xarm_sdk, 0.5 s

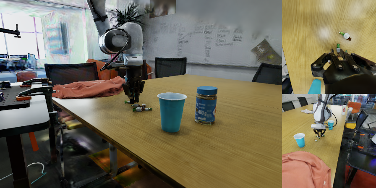R 568 -15 33, -1 -3 -100, 94 35 -2, 32. Camera 158 -759 267, 50 83 -23, 86 -51 0
arm.set_servo_cartesian([568.1, -14.8, 33.2, -178.8, 1.6, 110.6])
arm.set_gripper_position(307)

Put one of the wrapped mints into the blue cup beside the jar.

arm.set_servo_cartesian([578.7, -12.1, 17.3, -179.9, 0.3, 109.5])
arm.set_gripper_position(304)
